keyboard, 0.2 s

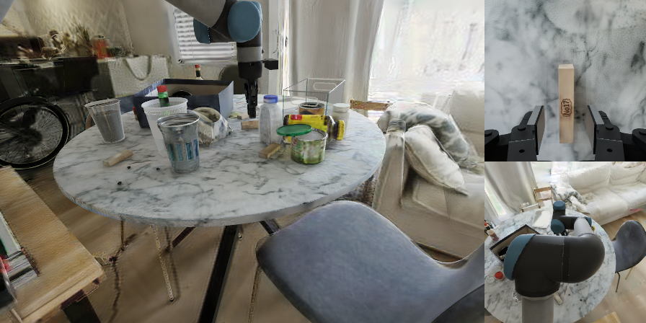R 21 213 779, 0 100 0, 10 0 -100, 34. Camera 273, -2 46 89, 100 5 0

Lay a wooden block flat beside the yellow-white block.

> f9
